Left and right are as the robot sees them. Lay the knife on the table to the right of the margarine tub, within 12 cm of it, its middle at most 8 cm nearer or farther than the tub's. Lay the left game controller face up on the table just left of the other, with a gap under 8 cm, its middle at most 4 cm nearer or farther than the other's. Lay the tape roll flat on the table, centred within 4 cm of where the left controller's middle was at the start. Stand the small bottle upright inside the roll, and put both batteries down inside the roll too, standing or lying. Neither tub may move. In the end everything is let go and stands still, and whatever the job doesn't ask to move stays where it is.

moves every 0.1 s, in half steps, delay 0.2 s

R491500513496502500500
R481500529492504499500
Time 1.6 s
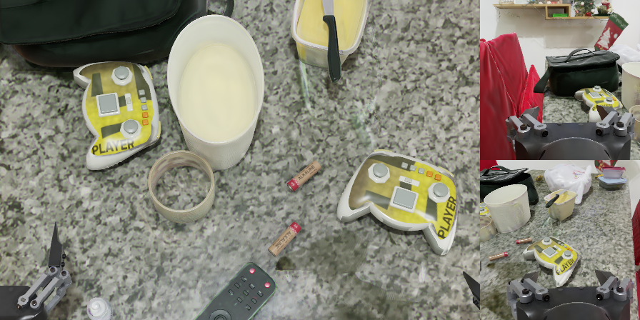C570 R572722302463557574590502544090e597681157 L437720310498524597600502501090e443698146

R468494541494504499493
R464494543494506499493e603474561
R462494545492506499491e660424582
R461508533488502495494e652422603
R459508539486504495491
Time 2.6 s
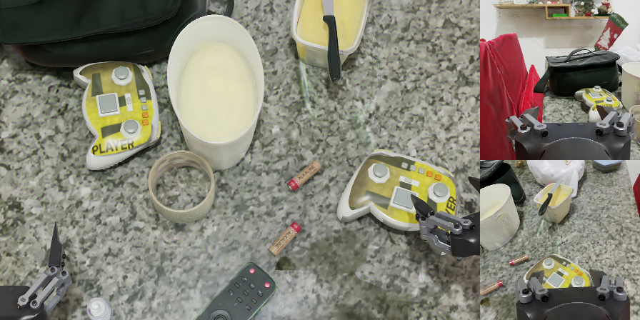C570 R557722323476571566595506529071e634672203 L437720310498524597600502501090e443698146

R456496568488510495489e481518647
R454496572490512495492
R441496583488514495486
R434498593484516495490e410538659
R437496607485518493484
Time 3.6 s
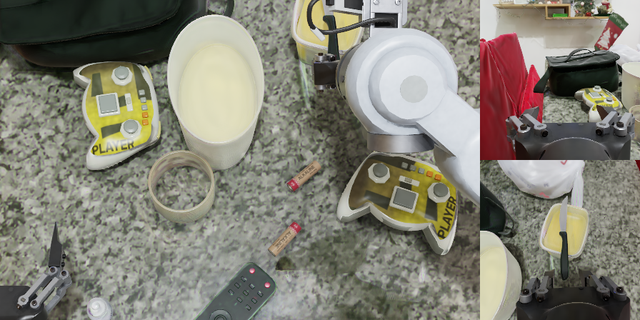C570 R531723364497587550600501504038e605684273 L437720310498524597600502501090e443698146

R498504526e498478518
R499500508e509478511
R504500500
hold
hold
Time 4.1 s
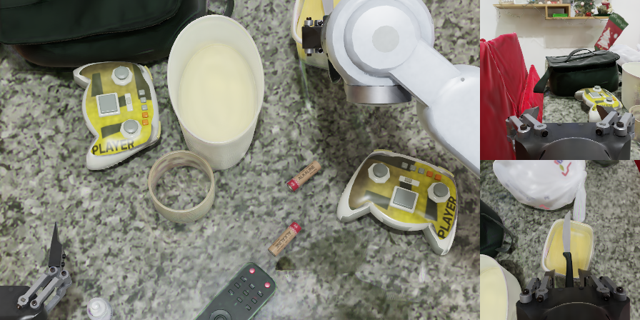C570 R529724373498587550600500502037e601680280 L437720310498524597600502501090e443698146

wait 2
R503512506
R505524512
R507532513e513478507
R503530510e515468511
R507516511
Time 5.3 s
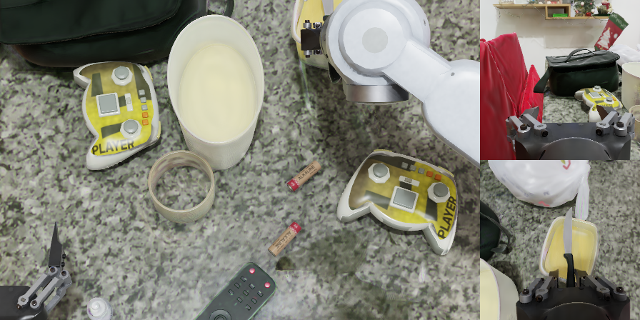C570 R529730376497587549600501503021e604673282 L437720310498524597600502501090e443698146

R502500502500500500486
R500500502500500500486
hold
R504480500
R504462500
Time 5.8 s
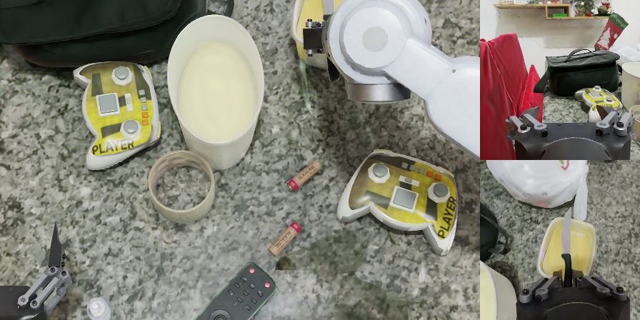C570 R530730376498587549600501503015e606670283 L437720310498524597600502501090e443698146

R541460510
R579472513e562444479
R610504505502496500490e582440459
R609528495502490498490
R571572488498490498490
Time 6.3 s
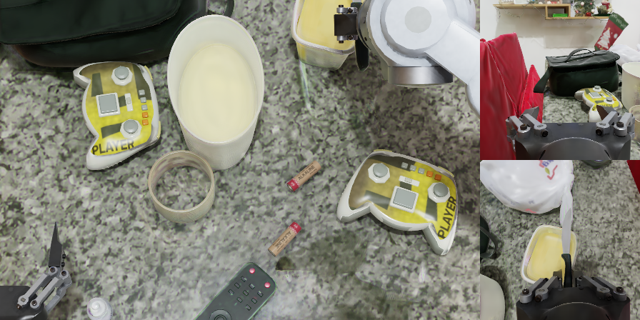C570 R541724377497587550600502504015e612665281 L437720310498524597600502501090e443698146

R531596491498492500490
R507586489496494500490e502498498
R507562493e499486506
R504524500
R504508500
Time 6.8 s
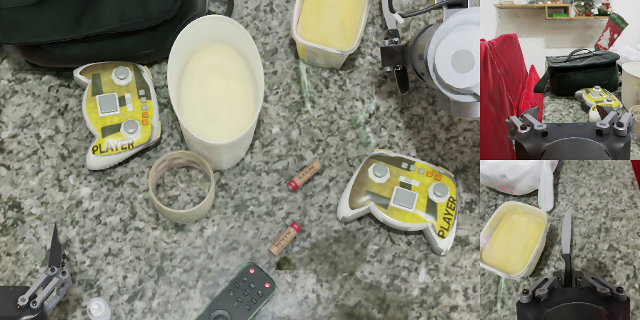C570 R552741376493587549599501511015e621662273 L437720310498524597600502501090e443698146

hold
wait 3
R498514498
R498530498
R501538494
R501536494e497490508
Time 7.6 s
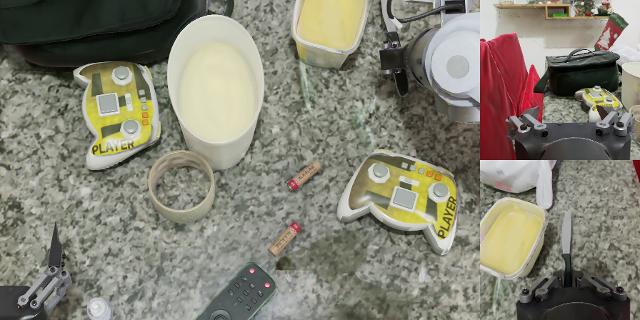C570 R553744377494587550599501511015e621660274 L437720310498524597600502501090e443698146

R500524496e499482510
R502514498
R502506500500498500515
R500502500500498500515
R502502500500500500512e499484506
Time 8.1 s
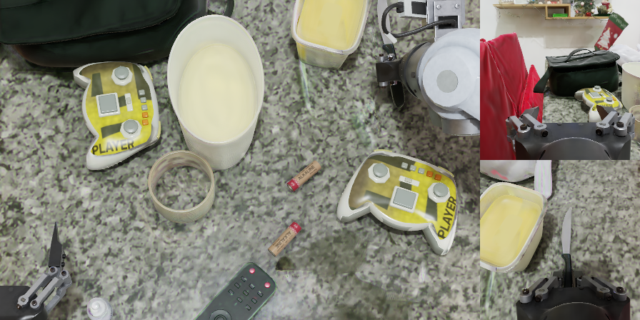C570 R552750376494587549599501511016e620659276 L437720310498524597600502501090e443698146

R504502498e499486506
R506502497
R504502496
hold
hold
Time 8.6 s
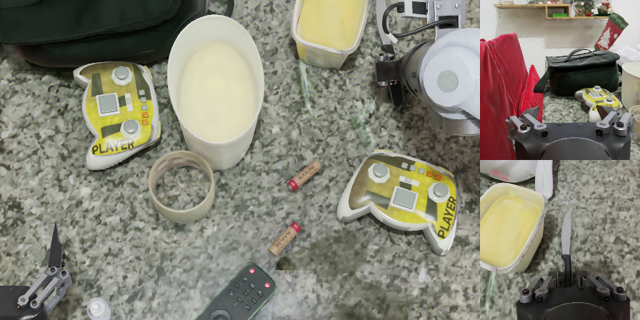C570 R552750376493587549599501512028e620658276 L437720310498524597600502501090e443698146

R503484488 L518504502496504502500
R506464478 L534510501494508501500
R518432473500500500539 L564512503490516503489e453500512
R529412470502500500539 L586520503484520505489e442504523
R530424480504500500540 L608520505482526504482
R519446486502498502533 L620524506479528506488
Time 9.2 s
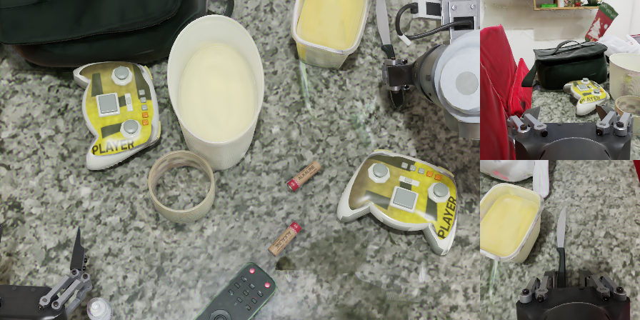C570 R556742371494587548599500511048e625654273 L446724310505531595600504494085e439699149

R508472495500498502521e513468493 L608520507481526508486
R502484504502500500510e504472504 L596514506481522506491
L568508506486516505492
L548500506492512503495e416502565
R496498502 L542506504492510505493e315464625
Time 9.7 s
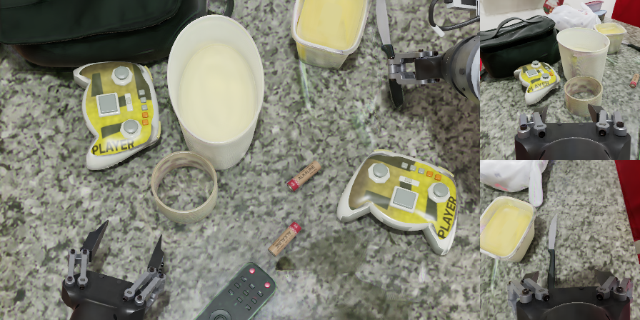C570 R561733368494587549599500512089e630647268 L471730310521550584596506472064e429704163

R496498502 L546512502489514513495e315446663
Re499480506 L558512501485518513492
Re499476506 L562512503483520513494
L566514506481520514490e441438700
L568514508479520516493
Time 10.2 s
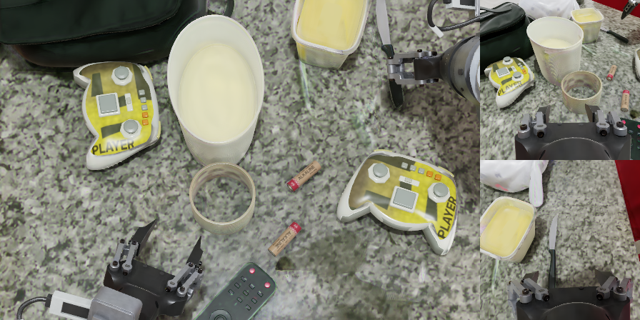C570 R560733368494587549599500511089e629645269 L484733310526561575592506462055e398696196

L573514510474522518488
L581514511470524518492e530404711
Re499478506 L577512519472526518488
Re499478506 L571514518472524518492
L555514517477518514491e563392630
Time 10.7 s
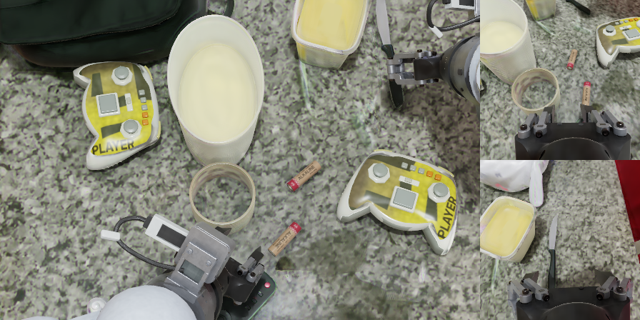C570 R560733368494587549599500512089e629644269 L504739309530582549583503444040e396678245

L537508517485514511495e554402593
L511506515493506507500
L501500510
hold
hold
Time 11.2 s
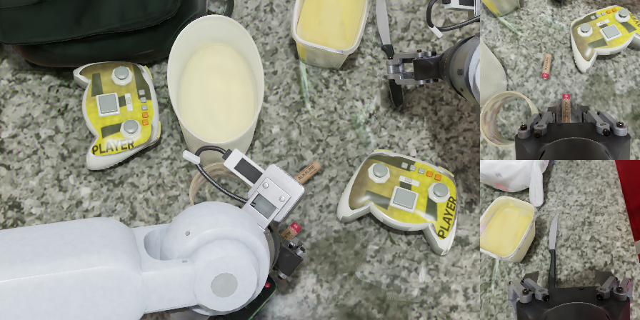C570 R560733368494587549599500512089e629642270 L515742311528591531575500434031e408659271

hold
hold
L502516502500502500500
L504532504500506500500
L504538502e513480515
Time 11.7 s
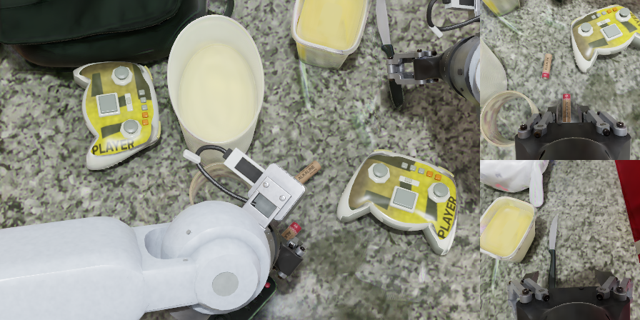C570 R560733368494587549599500512089e629641270 L515742312528591532575500433031e408658271

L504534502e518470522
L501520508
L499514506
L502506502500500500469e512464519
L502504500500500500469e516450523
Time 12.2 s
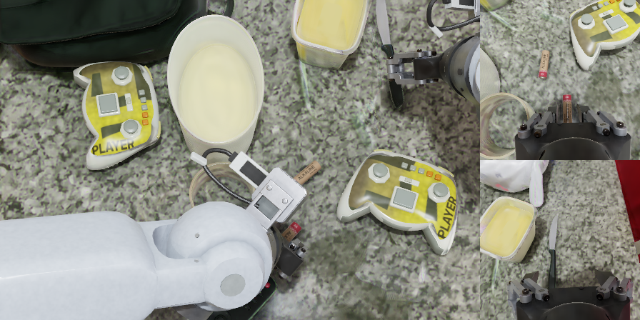C570 R560733368494587549599500512089e629641270 L516749313528591531573500432031e410655274

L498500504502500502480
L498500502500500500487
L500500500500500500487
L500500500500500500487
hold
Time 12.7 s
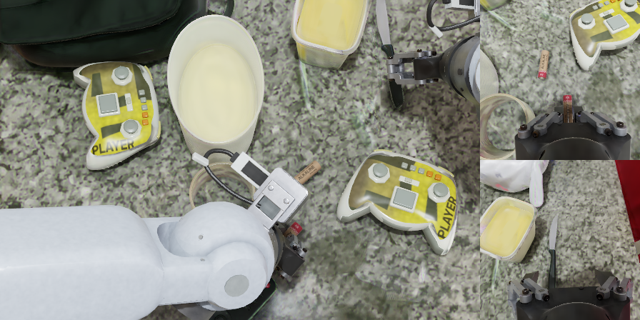C570 R560733368494587549599500512089e629641270 L516750313528591531573500432013e412649277

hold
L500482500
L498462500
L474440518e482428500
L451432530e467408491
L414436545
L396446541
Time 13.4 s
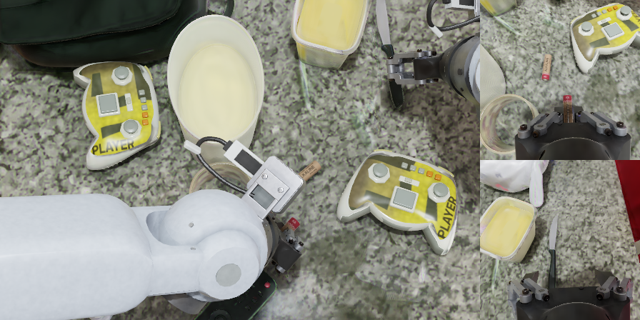C570 R560733368494587549599500512089e629641270 L513741314529591530573499432013e409642275

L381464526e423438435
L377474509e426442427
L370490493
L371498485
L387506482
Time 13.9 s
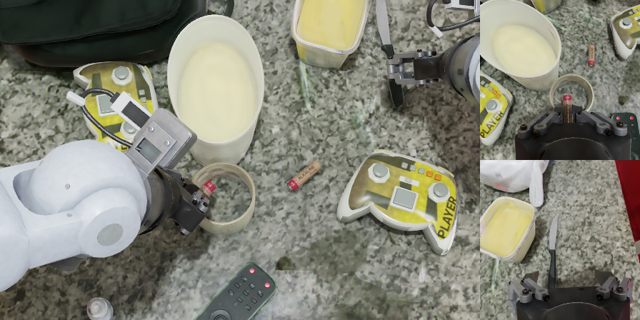C570 R560733368494587549599500512089e629641270 L486731321529591531573500431013e392626262

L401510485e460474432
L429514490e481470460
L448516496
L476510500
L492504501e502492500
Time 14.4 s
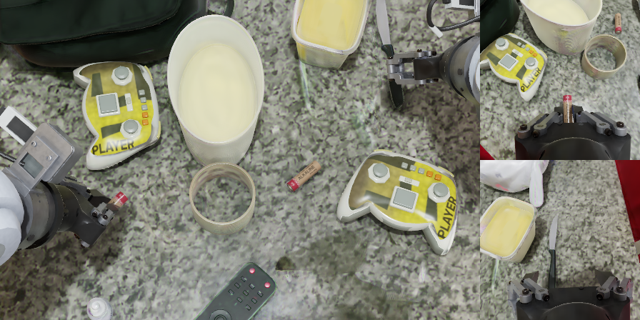C570 R560733368494587549599500512089e629641270 L462733317529591531573500432013e380621245

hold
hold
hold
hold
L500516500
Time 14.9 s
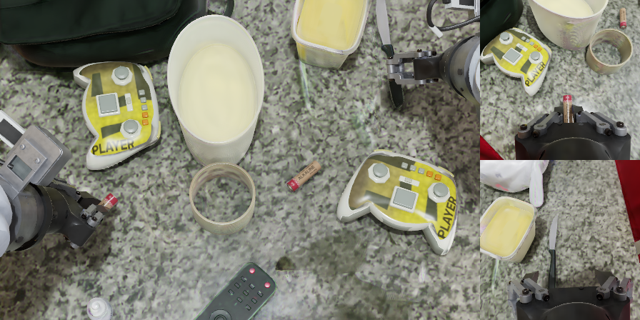C570 R560733368494587549599500512089e629641270 L459734317528591531573500432013e380620244

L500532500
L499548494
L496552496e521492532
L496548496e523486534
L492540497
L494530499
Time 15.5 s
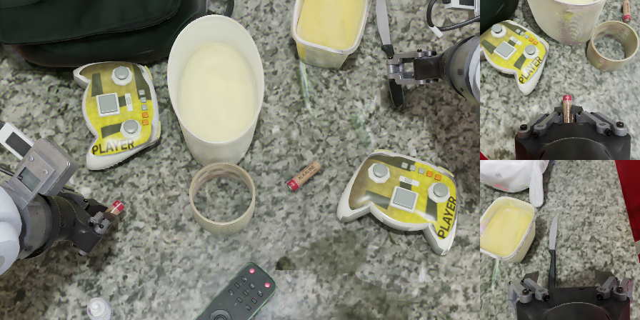C570 R560733368494587549599500512089e629641270 L460743318529591531573500432013e382621248

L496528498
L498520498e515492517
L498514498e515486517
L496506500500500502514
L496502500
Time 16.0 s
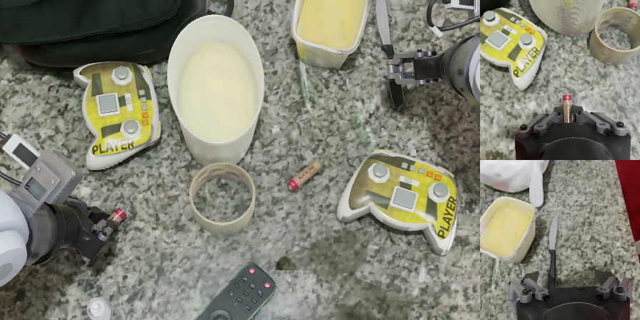C570 R560733368494587549599500512089e629641270 L460749317529591531573500432013e385621253

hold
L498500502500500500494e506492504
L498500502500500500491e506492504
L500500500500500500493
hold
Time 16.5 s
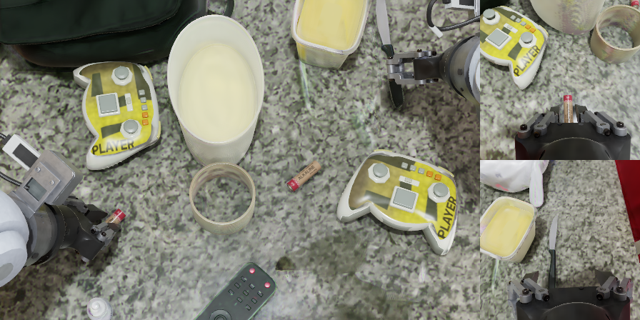C570 R560733368494587549599500512089e629641270 L459749317528591531573500432021e386619254

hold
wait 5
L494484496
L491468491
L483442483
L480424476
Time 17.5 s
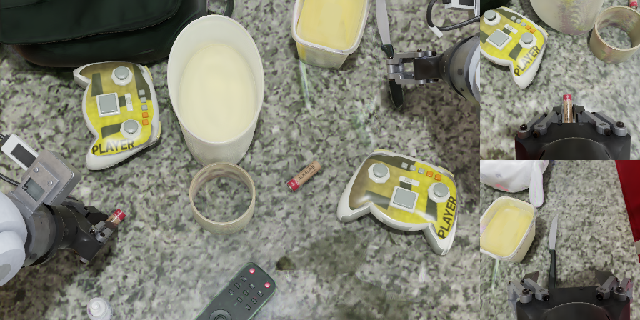C570 R560733368494587549599500512089e629641270 L459747317529591531573500432017e386617253

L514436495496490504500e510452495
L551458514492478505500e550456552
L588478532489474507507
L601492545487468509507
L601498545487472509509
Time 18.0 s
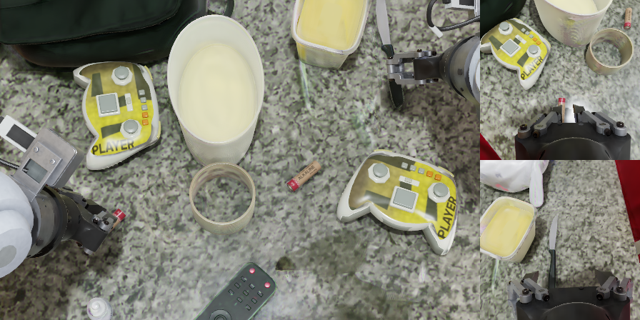C570 R560733368494587549599500512089e629641270 L463734316522593529581498442018e389609253

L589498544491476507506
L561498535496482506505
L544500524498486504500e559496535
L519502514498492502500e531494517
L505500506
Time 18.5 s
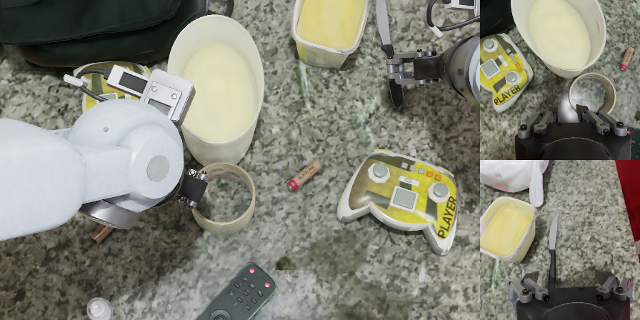C570 R560733368494587549599500512089e629641270 L484734324510597524593500462028e411608274

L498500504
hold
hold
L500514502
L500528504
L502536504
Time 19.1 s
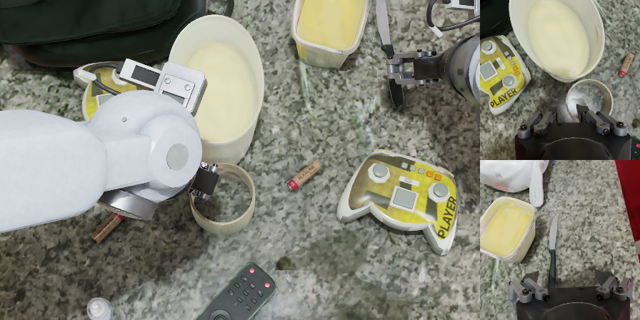C570 R560733368494587549599500512089e629641270 L485734326509597524593500464029e415608276

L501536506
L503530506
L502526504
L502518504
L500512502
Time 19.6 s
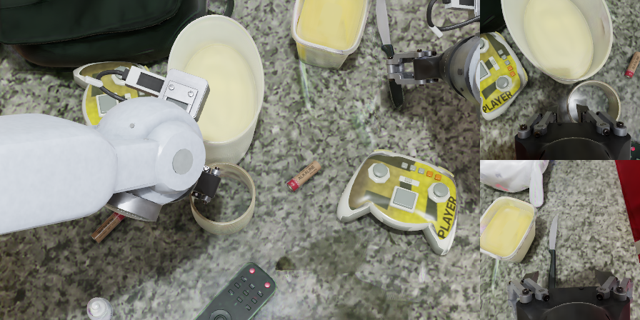C570 R560733368494587549599500512089e629641270 L486741327509597523593500464029e417612278

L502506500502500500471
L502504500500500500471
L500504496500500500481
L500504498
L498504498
